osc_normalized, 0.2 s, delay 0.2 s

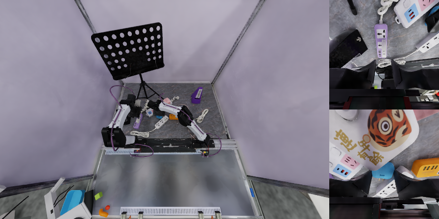R 286 92 23, 31 -8 -95, -14 -99 4, 68. L 219 298 133, 19 -3 -98, -18 -98 -1, 46. Camera -151 35 941, 48 0 -88, 0 -100 -1

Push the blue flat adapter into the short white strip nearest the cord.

[0.005, 0.038, 0.120, 0.054, -0.133, 0.089, -0.14, -0.007, -0.110, 0.001, -0.124, 0.029, -0.104, -0.04]
